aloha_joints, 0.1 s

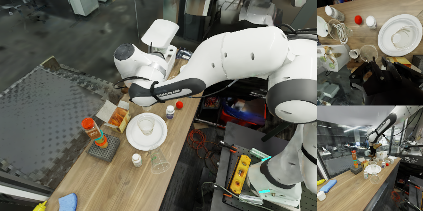R joints 4 27 -7 -97 -14 125 5, 676 -74 165, 3 -23 -97, 1 97 -23, 26. Camera 387 364 835, 23 -52 -82, -91 -41 0
[0.072, 0.478, -0.128, -1.695, -0.237, 2.185, 0.080, 0.31]

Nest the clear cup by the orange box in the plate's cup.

[0.055, 0.511, -0.115, -1.646, -0.198, 2.145, 0.038, 0.32]
